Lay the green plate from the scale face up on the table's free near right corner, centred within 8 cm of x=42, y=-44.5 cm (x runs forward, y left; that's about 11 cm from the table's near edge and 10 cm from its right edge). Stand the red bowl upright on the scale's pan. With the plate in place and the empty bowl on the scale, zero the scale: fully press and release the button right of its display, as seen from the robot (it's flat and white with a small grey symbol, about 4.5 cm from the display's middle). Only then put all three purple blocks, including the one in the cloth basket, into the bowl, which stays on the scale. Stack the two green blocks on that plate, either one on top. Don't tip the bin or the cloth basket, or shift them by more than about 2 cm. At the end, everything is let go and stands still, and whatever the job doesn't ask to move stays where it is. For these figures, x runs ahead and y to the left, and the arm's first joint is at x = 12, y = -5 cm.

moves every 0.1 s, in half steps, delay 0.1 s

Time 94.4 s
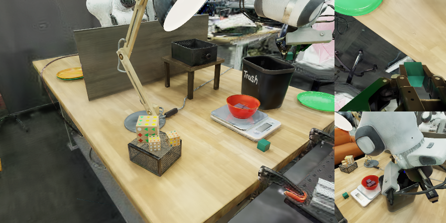C529 R627568477518587546403507523025e584445367

R543494462501516506490
R551498454501520506490
R542494468502516508490
R544500468502518508490
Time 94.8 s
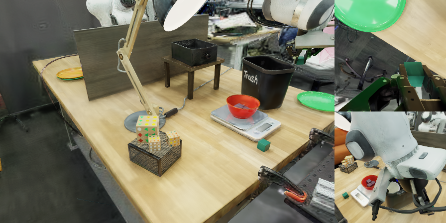C529 R635571468521588542405508531025e587444366

R546506467502518510490
R553512462502522510490
R540508475504516507490
R538514477504514507490e563488517
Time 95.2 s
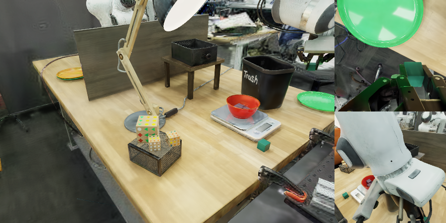C529 R642575460523590538409506540025e591442367

R536522478504514507490
R543532472504516507490
R538520486504512507490
R532530497504510507490
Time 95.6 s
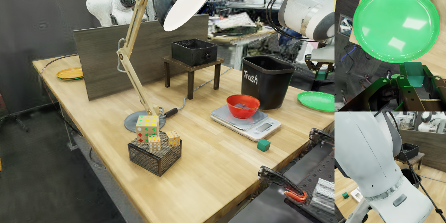C529 R648582452524591535412505548025e598442371

R529540510506510507490
R526554515505512505490
R522556526505508503490
R520560536504504501490
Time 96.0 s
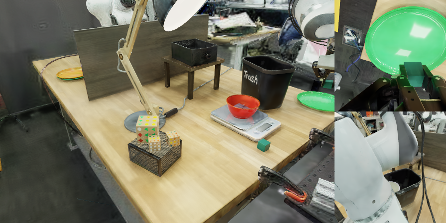C529 R652588445522592532416501555025e600445376

R515558542
R512554544505500497490
R512546546505500497490
R512536546505500497490
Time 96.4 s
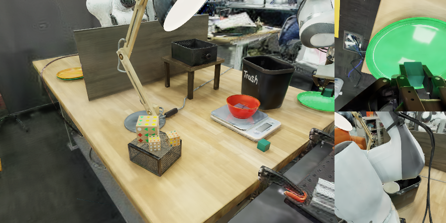C529 R652595444522592531417501556025e596450381

R512530546505500497490
R512524546506500499490
R512520546508500498490
R510520545508500500490e470538523
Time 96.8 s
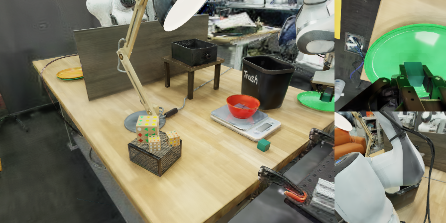C529 R653600444523592530418502557025e592455384

R510520545508498500490
R509514543506498499490
R509508543506498499490
R508504545506498499490
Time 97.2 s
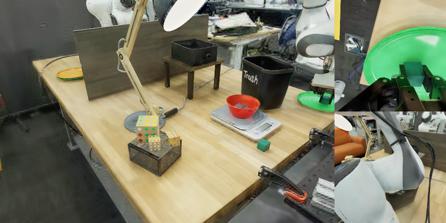C529 R653603444524592530418502558025e590457386

R506500544508498500490
R506500544508498500490
R505500542506498501490
R506502536
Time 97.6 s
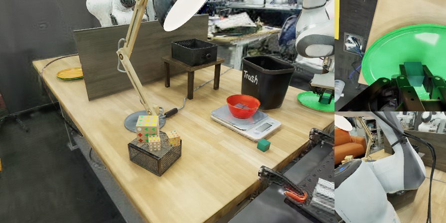C529 R653603446523592531418501557025e590458386

R505502523
R505504511
R503502503
hold
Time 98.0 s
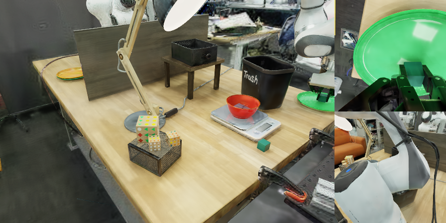C529 R654603450523591533417501556025e589460387

hold
hold
hold
hold
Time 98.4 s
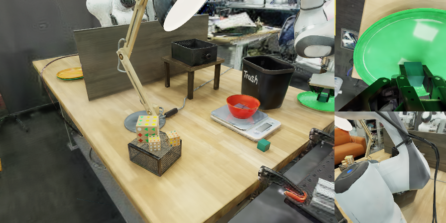C529 R654603450523591533418501557025e589460387

R497498497
R497498497
R497498497
R497498497
R497498497
R497498497
R497498497
R497498497
R497498497
R497498497
R497498497
hold
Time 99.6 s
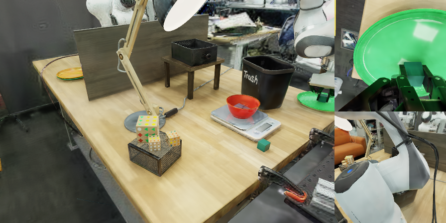C529 R654603450523592533418501557025e589460387

hold
hold
hold
hold
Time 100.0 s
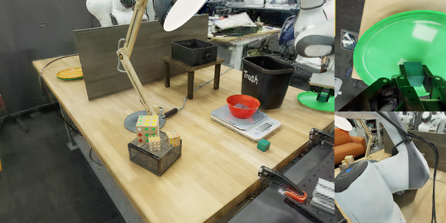C529 R654603449523592533418500557025e589460387

hold
hold
R502500502500500498527
R502500502500500498527
R502500502500500498527
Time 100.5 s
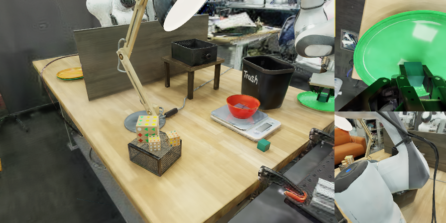C529 R654603449523592533418500557029e589459387

R502500502500500498519
R502500502500500498510
hold
hold
